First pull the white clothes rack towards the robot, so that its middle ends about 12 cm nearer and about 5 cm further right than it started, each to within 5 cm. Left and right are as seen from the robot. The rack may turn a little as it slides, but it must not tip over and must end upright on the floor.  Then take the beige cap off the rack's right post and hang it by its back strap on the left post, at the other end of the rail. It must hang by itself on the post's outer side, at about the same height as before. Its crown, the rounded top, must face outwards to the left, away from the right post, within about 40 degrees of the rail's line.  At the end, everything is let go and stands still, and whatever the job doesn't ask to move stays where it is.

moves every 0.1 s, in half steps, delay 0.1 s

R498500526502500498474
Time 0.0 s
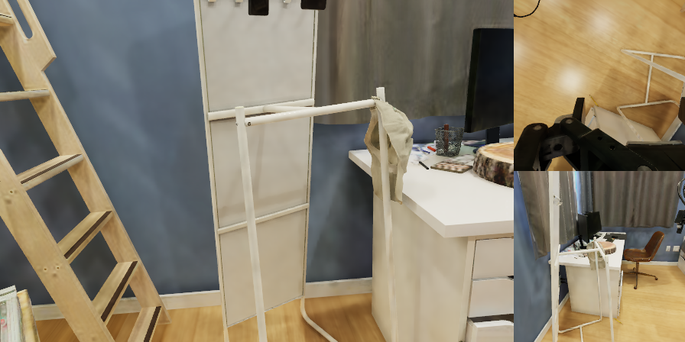C516 R509488336492599511453486587088e399410300

R499498553502502498474
R496498605507504495476
R497498647509506494486
R496502671510508492500
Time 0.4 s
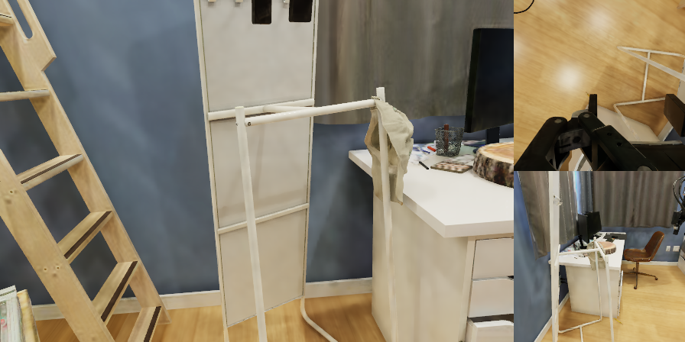C516 R508488344493599513452485587064e399410300

R497506679510508492500
R499510678512508490500
R502512674512510490500
R506516673514510491500
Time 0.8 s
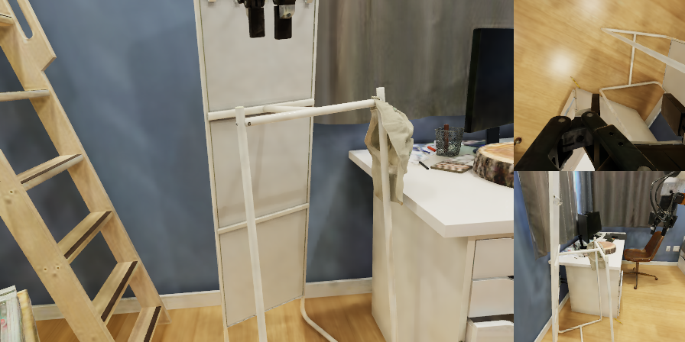C516 R507489371499598518453483587062e403409304

R508520673514510491500
R510526674516512491500
R514530675516512491500
R518542674519512490500
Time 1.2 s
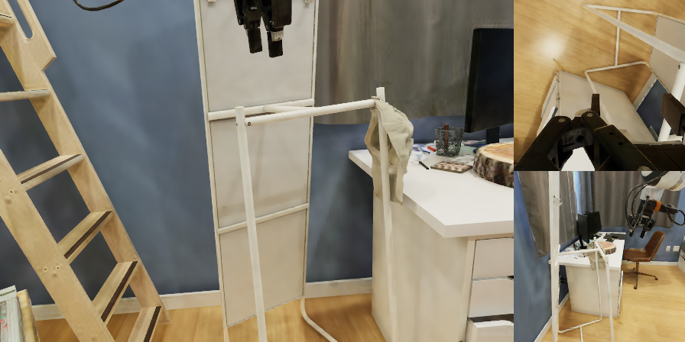C516 R507493397506597525455480587062e409408310

R523550672519512488500
R526564657521512488500
R527574643521512488500
R527576612519512490500
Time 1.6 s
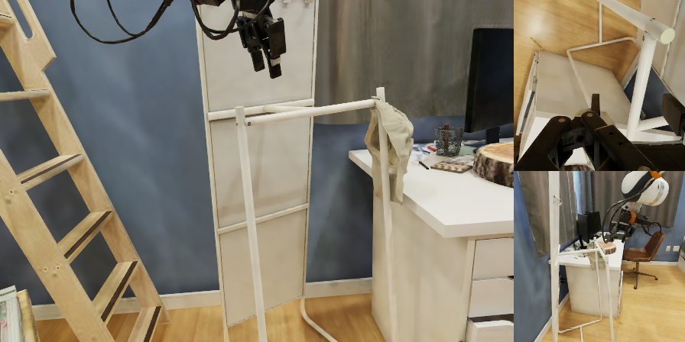C516 R508501421515593534457475587062e417408319

R527572585518512492500
R523554556513510495500
R517538536511508496500
R510518521507506497500
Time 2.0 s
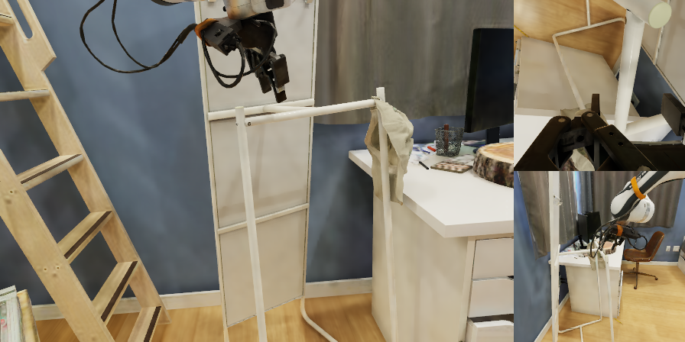C516 R512512433521589540460471587062e425410328

R504504511506504499500
R500496508
R499494506
R497494505
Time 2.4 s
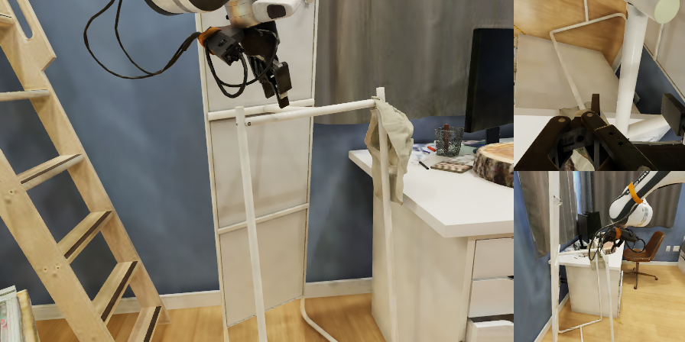C516 R513514435522588541461470587062e427411330

R497494505
R497496503
R498496502
hold
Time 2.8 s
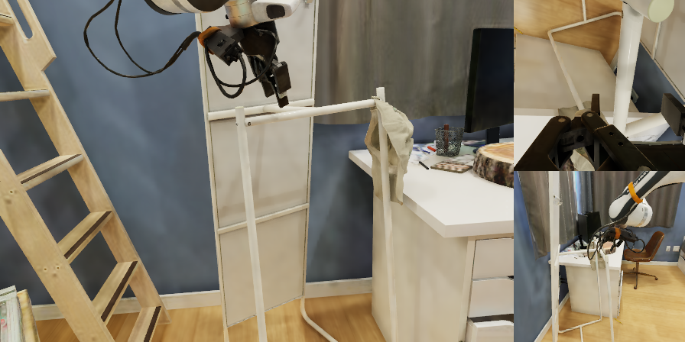C516 R513514436522588542461468587062e427411330

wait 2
R503520507
R507540516498498500500
R510558522
R515568526
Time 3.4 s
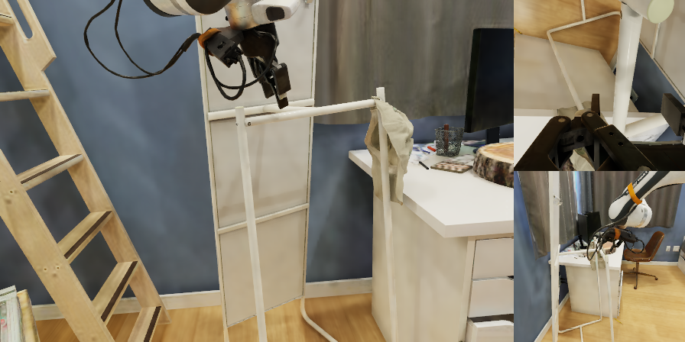C516 R513515436522588542461468587062e428411331

R517562526
R517548524
R516530522
R514518519
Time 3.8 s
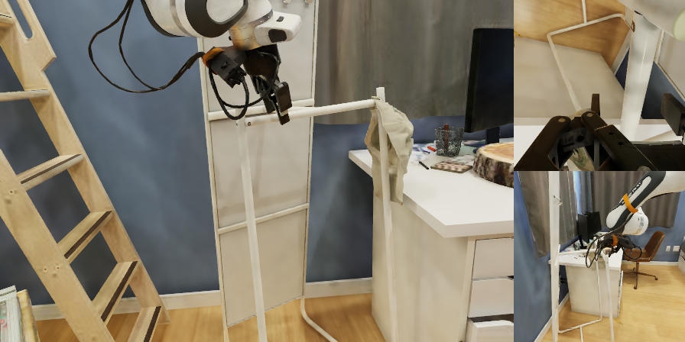C516 R513524438522588542462468587062e432413335

R513508515
R512506513
R510504510
R510506510
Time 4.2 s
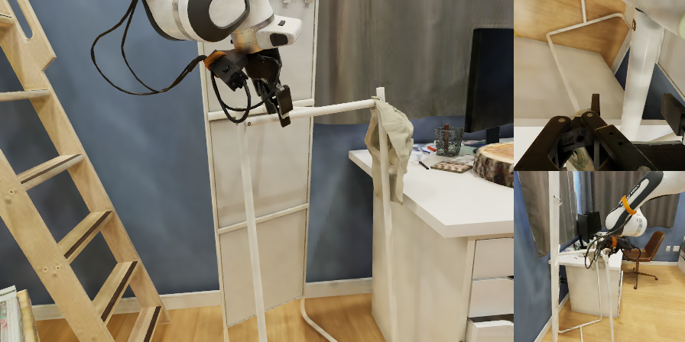C516 R514525439522588542462468587062e433414336

R510506510
R509506508
R507506506
R505504503
hold
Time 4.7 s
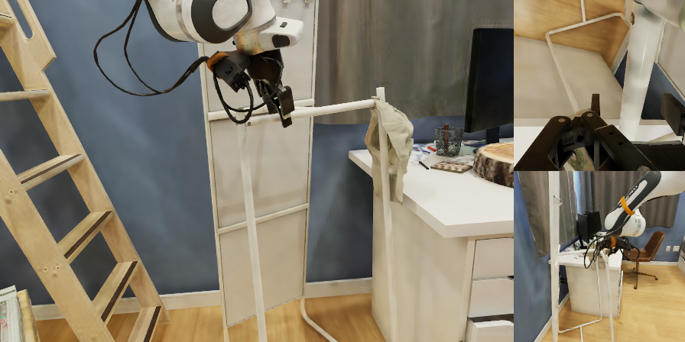C516 R514525441522588542461468587062e434414337

hold
R501498496
R499498496
R499498496
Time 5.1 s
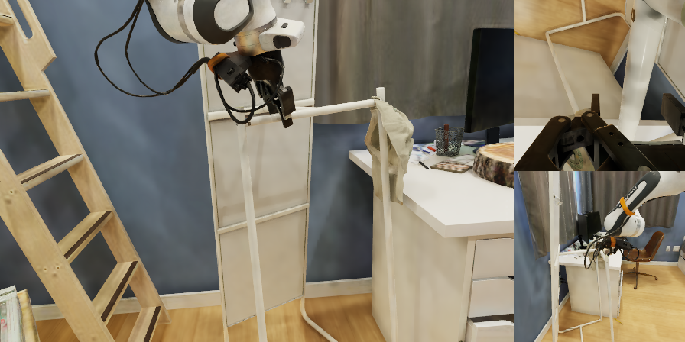C516 R515525441522588542461469586062e435415338

R499498496
R499498496
R499498496
R499498496
R499498496
R499498496
R499498496
R499498496
R499498496
R499498496
R497498497
R497500497
R497500497500500500460
R497498497500500500460
R497498497500500500460
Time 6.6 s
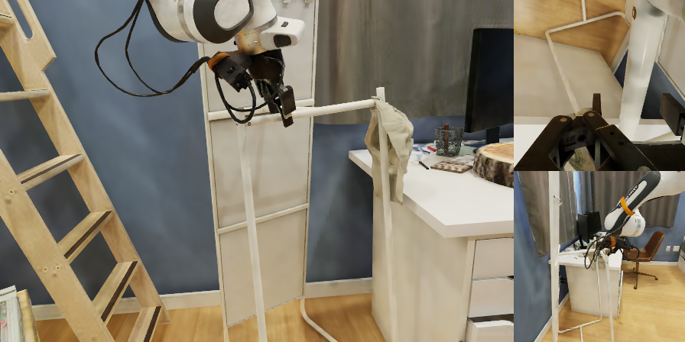C516 R515525441522588542461469586055e435415337

R498498498500500500460
R498500498500500500460
R498500500500500500470
R498500500500500500480
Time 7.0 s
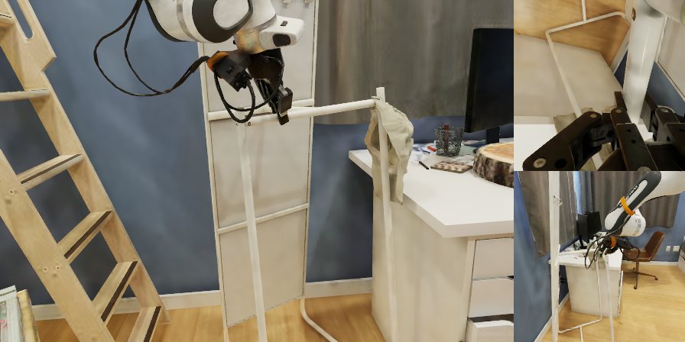C516 R515525441522588542461469586020e434414337

R498502498500500500481
R498502498500500500481
R498502498
R498502498
R500502498
R498502498
R490480490
R480476479
R469474471
R461476463
R456476458
R452476455e452478457
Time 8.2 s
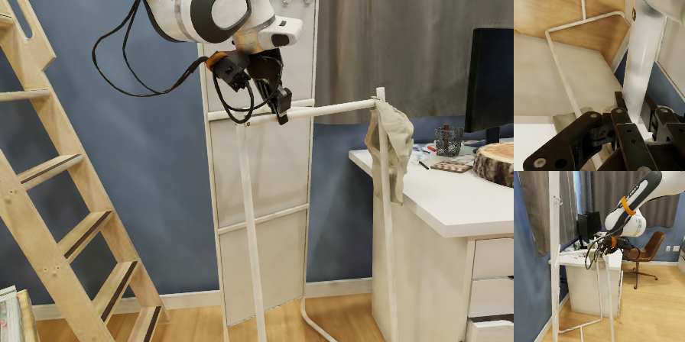C516 R514525440523588542461469586020e434414337

R446476448
R442474445e442474447
R435474439
R437472442
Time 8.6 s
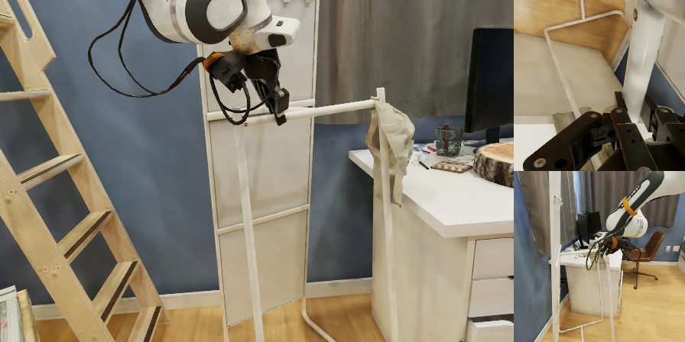C516 R513525438524587542461469587020e432413335

R442468447498500502490e438476444
R436470444498502502490
R438468446498504502490
R443472451498504502490e440480446
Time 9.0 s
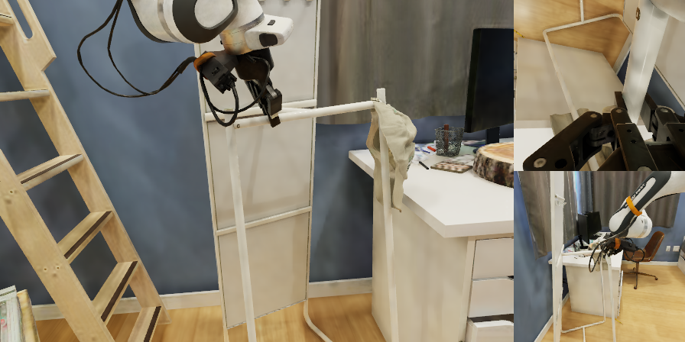C516 R509525434524588542463469587020e429412333

R439472450498506500490
R439470450e436480444
R434470445498508500490
R434476445498506502490e433480441
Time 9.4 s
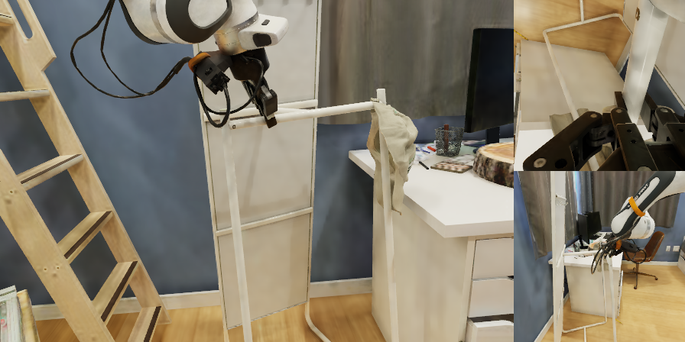C516 R508525432525588541465469588020e428411331

R427478439498508502490
R427476439498508502490e425480437
R422474434498510502490
R420470432498510502490e413480428
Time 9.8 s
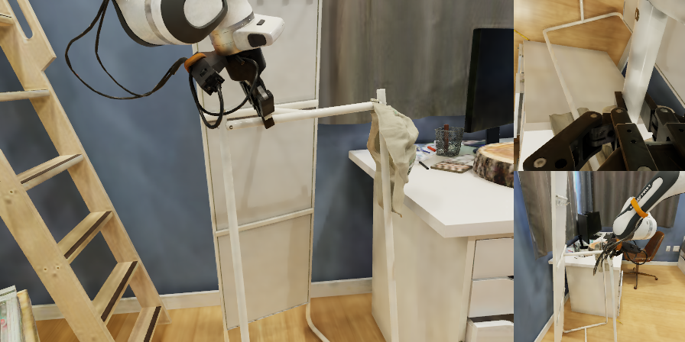C516 R506525431526587541467468589020e426411330

R413470426498512502490e408480423
R417470429498510502490e408482425
R412472424498512502490e402482422
R416470425496510501490e402484422
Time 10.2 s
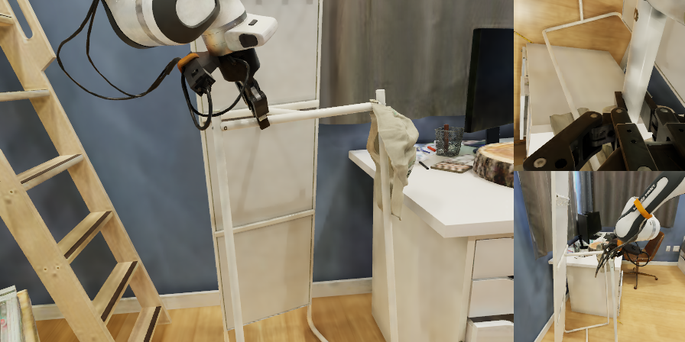C516 R504525429527587540470468590020e424410328

R415474427496510501490e404486424
R411472420496512501490e395486418
R413474420496512499490
R420470426496510499490e400490423
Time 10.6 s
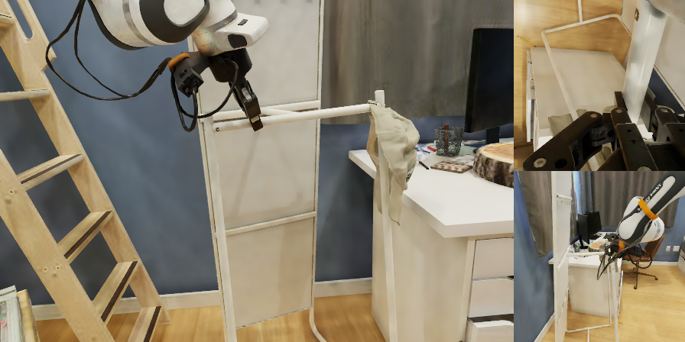C516 R500525426528587540473467591020e421409326

R415470420496512499490e390492419
R413474420496512499490e390492419
R408474413496512499490e383494416
R410470415496512499490e381496413
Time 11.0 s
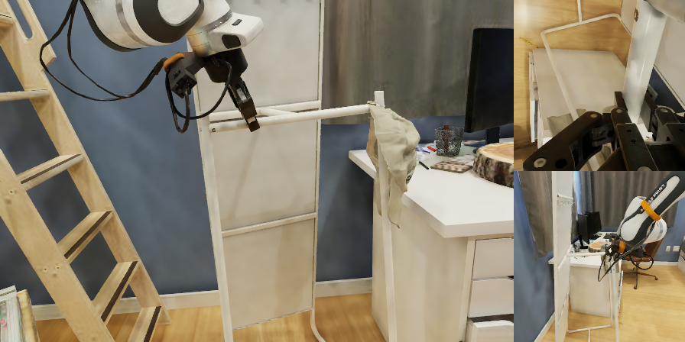C516 R499525424529587539475467591020e419409324

R403470408494514499490e372496407
R407470411494512499490
R414472416494512499490e379502413
R407470409494514499490e369504407
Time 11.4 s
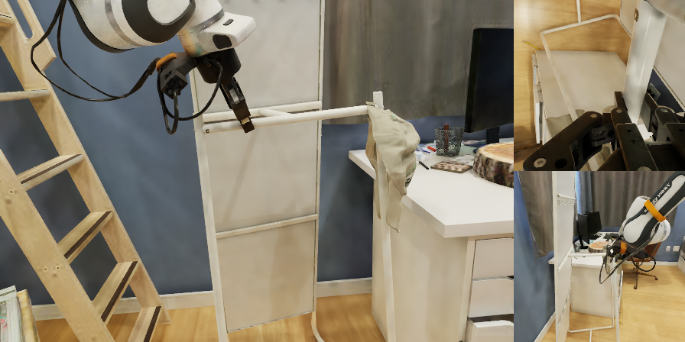C516 R496525422529587539478467592020e417409323

R404466406494514499490e362506401
R398466401494516499490e353508395
R398462401494516499490e351508393
R398460401494516499490e349508392
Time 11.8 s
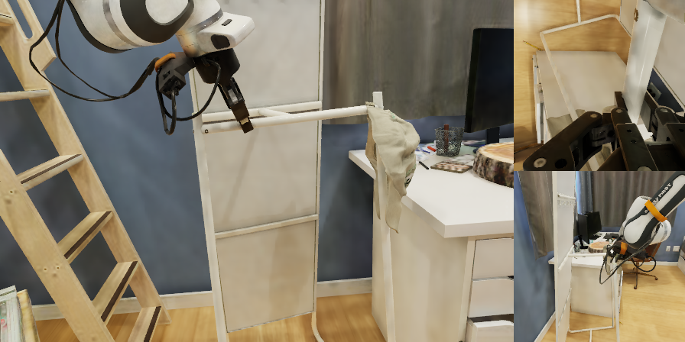C516 R495525421529587539479466592020e416408322

R404460406494514499490e357510396
R404458406494514499490e355510395
R407454407493512496490e355512393
R406456404493512496490e353514393
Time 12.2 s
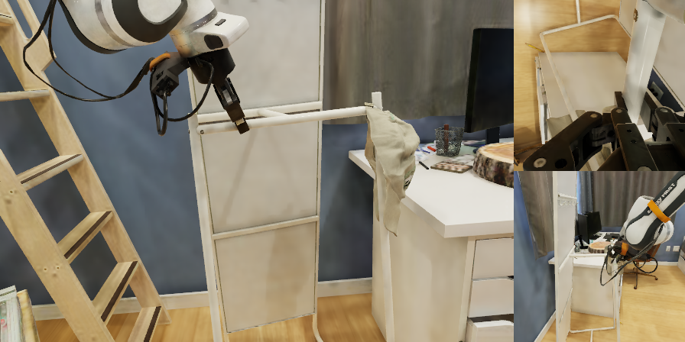C516 R493524420530587538480466592020e414408321

R404454404493512496490e348516390
R404450404493514496490e348516388
R405448406493512496490e348516388
R406446404493512496490e346518387
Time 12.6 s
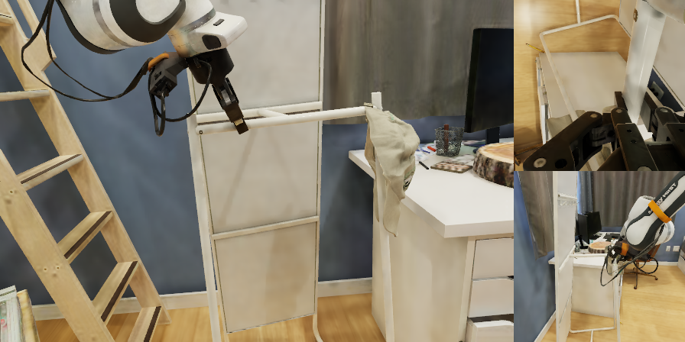C516 R493524420530587538481466592020e414408321

R407448407493512496490e348518388
R407446407493512496490e348518388
R409446407493512496490e346520387
R409444407493512496490e346520386
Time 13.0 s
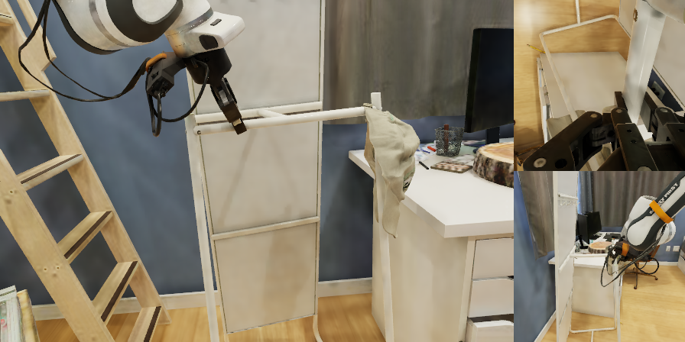C516 R492524419530587538482466592020e413408320

R409442409493512496490e346520386
R411440407493512496490e345520385
R408438405493512496490e339524382
R408438405493512496490e339524380
